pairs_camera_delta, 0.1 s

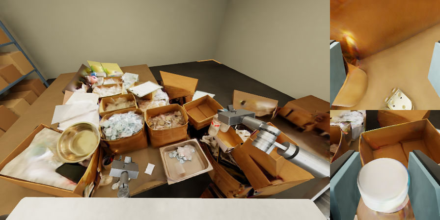R 354 9 698, -19 -24 95, 98 -14 16, 32. L -270 335 763, -31 -13 94, 89 31 33, 61. Base. Camera 880, -1 -76 -65

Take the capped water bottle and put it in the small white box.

R: position x=+48 y=-19 z=+22 rotation rx=+0.0 ry=+7.1 rz=+5.9 grip=-32 | L: position x=-46 y=+10 z=+3 rotation rx=-2.2 ry=-7.5 rz=+0.6 grip=-1 | base forward=+0 left=+0 turn_left=+0.0
